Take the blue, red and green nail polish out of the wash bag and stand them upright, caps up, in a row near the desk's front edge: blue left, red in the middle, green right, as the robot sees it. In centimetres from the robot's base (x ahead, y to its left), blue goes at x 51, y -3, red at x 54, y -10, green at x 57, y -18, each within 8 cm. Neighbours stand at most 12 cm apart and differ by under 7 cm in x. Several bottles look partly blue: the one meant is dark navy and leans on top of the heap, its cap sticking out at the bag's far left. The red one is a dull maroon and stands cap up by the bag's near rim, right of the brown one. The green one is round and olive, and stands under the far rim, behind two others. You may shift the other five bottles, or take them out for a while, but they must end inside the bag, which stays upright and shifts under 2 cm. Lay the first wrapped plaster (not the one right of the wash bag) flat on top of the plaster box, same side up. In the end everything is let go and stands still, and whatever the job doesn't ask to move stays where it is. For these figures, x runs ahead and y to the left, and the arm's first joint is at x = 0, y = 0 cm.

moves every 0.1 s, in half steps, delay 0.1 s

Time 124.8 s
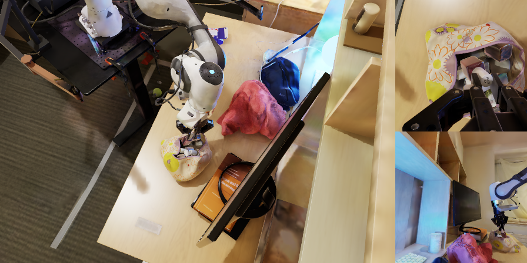C563 R493749373482598493598519511019e442647475

R502442517500478490490
R493448540505466486490
R482460564509456484490
R478480590515450484490
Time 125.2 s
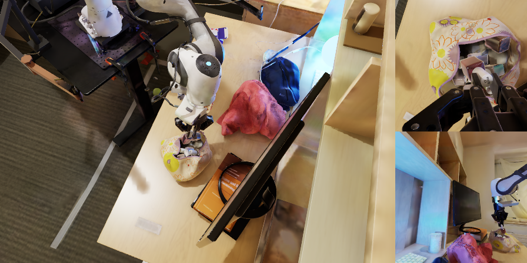C563 R492741372485598491597516518019e440642476

R476494606520446483490
R472504614522444481490
R472508614523444480490
R475512611523444480490
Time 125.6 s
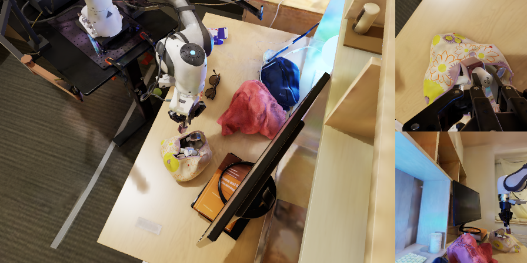C563 R488740384492600496590509542019e433630481

R474514608521444478490
R476522602520444480490
R477528598518444479490
R479538592518446479490
